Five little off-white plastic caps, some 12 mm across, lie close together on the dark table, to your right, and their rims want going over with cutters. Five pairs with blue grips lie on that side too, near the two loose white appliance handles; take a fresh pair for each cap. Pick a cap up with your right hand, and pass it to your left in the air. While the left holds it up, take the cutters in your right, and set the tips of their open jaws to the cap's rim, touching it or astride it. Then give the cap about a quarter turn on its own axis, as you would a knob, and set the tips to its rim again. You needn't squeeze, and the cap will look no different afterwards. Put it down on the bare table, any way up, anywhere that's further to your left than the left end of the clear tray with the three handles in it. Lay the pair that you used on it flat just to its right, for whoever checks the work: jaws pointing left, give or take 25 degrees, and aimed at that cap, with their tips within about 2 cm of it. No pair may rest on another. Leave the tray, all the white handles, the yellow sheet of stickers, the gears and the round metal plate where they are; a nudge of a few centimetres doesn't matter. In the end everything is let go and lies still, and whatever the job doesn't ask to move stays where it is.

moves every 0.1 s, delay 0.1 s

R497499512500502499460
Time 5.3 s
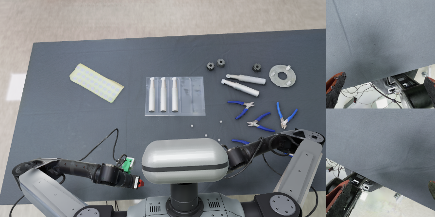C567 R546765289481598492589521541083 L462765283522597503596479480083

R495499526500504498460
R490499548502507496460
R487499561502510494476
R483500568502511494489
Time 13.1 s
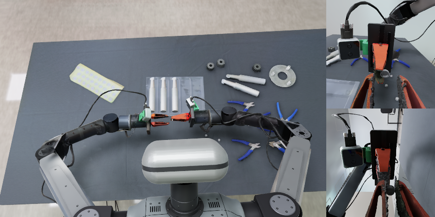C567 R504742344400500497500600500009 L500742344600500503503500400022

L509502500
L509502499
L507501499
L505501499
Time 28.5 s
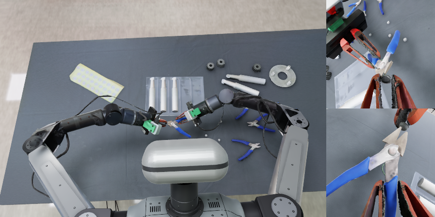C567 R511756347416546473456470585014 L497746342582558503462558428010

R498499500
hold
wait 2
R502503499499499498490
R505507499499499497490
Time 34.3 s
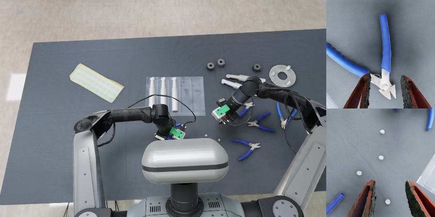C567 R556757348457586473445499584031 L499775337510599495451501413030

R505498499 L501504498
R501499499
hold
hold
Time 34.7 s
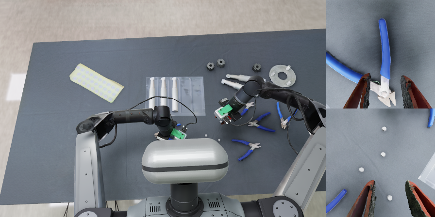C567 R558757348457586473446499584031 L500777336510599495451500413030

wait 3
L499508501
L498517501500499500500
L499521499
L500520497
L501513498
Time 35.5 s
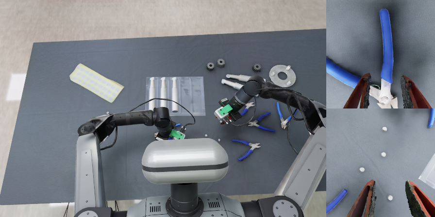C567 R558757348458586473446499584031 L499783337508600495453500412030

L501509498
L502504499
L502502499
L502500499
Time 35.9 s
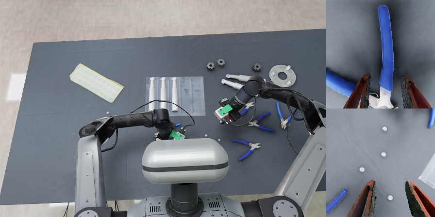C567 R558757348458586473446499584031 L499786337508600495453500412030

L502500499
hold
hold
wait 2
L500500500500500500469
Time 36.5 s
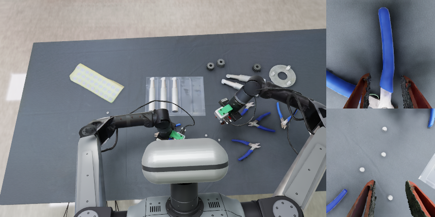C567 R558757348458586473446499584031 L499786337509599495453500412030

L500500500500499500469
L500500500500500500483
L500500500500500500486
L500500500500500500486
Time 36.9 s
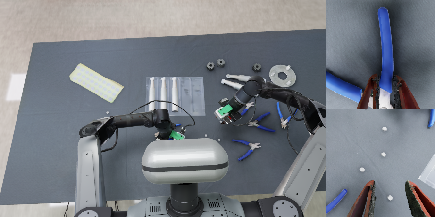C567 R558757348458586473446499584031 L499786337509599495453500412014

L500500500500500500486
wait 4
L495489503
L489477506
L469470520
L450471532
L438479538
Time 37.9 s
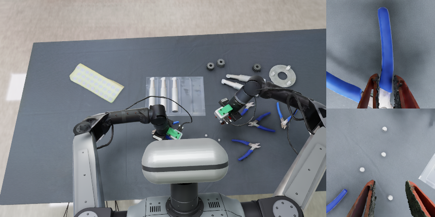C567 R558757348458586473446499584031 L493778340510599494451500413014

L435486538
L436494537501498501490
L435497537
L437504536
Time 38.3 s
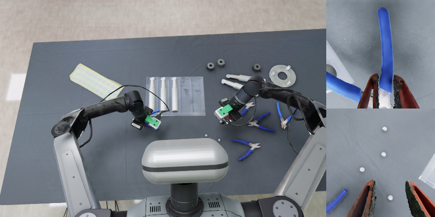C567 R558757348458586473446499584031 L470774353509599495449500414014

L437508535500497501490
L449514528
L461517521
L477519511
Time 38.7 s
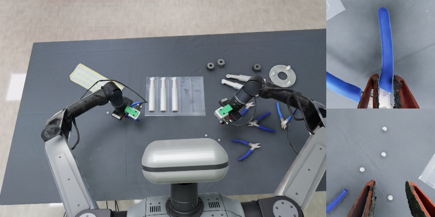C567 R558757348458586473446499584031 L447778365508600496450501413014

L487518505
L496513502
L499508501
L501503501
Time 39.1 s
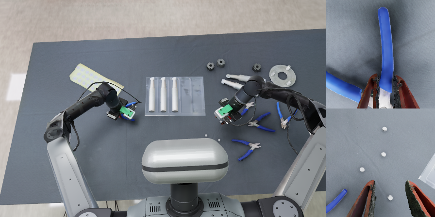C567 R558757348458586473446499584031 L442784367508600495451500413014

hold
hold
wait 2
R496501498498507497495 L500499501500501499518
R492502495496513493495 L500499501500501499518
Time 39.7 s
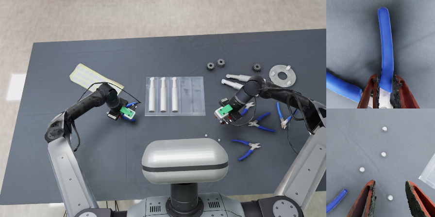C567 R558757348458586473446499584031 L443785367508600495451500413014

R485504491494522489500 L501487499500500500514
R481506489492530485500 L503474498
R477508488492531485500 L512457491499497491500
R477509487492532485500 L518447484499493483500
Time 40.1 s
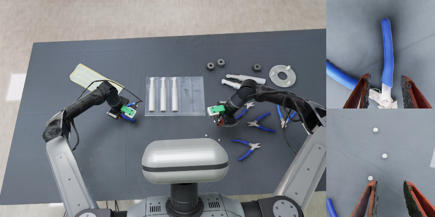C567 R554758345465592480487517598027 L446779366511599495451501413031

R477510486493533486500 L519448480498489474500
R477511486495533486500 L522454478497487467500
R477512485496534487500 L520463476494486464500
R475512484497535488500 L519469475493487464500
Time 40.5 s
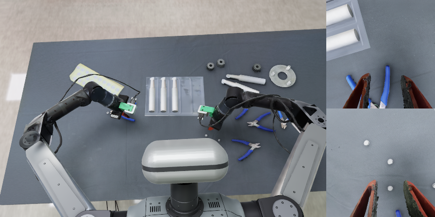C567 R548762341477597487545522587027 L458758359551586497469515406031

R475514484498536488500 L519476475490488465500
R475515484499536489500 L519480475489489464500
R474517484500537490500 L519483477487490464500
R474519484501537490500 L518486477486492464500
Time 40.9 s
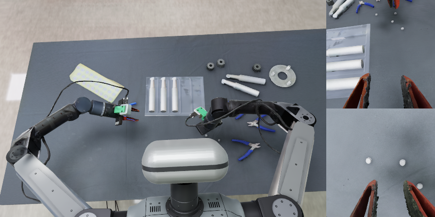C567 R542766337489599494585513551027 L468747352585553500489517402031

R476519485501529493500 L514492483488495470500
R478518485501522496500 L510498487489496477500
R485517489500512499500 L506500492492498484500
R490516492 L504501494494500488500
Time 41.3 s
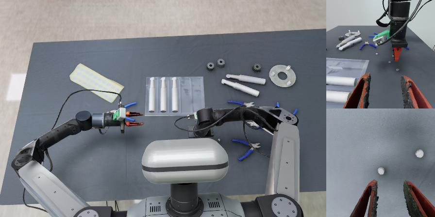C567 R534774333499600500600501504027 L474742345600509504503504400031

R495510496 L501501497497500494500
R497505498 L501502498
R497502500
R497501500
